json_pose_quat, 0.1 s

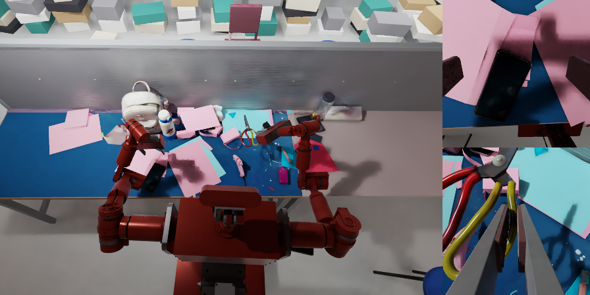R 534 -162 210, 45 41 -79, 62 -78 -5, 7. L 430 377 145, 12 -6 -99, 5 -100 6, 94. Camera -156 29 1251, 50 0 -87, 4 -100 2
{"right": {"position": [0.534, -0.162, 0.210], "rotation": [0.129, -0.896, -0.306, -0.296], "gripper": 0.007}, "left": {"position": [0.430, 0.377, 0.145], "rotation": [0.030, 0.998, 0.028, 0.057], "gripper": 0.094}}

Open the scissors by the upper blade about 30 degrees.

{"right": {"gripper": 0.000}, "left": {"position": [0.462, 0.319, 0.145], "rotation": [0.079, 0.990, 0.056, 0.099]}}
